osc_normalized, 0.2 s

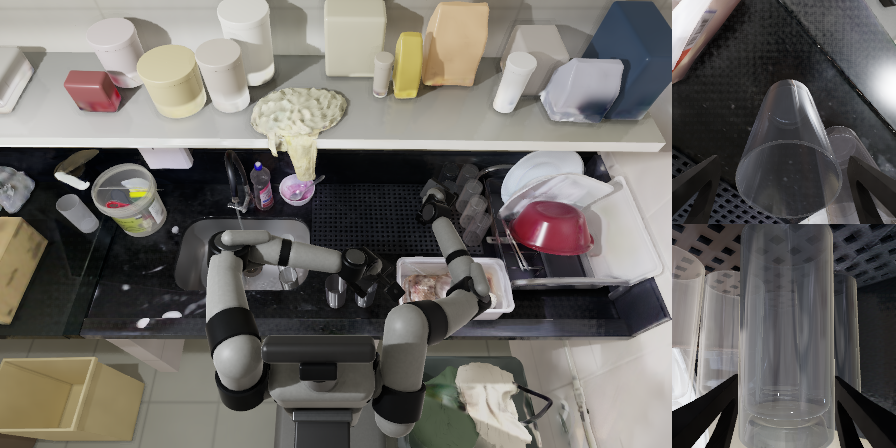R 643 -391 109, 58 -54 -61, 68 73 1, 58. L 305 -118 126, 0 -2 -100, -70 71 -2, 81. Camera -172 -30 1235, 52 1 -85, 1 -100 0

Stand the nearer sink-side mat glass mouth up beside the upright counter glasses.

[-0.120, 0.155, 0.082, 0.148, 0.083, -0.076, 0.61, 0.047, 0.050, 0.150, -0.130, -0.008, -0.003, -0.84]
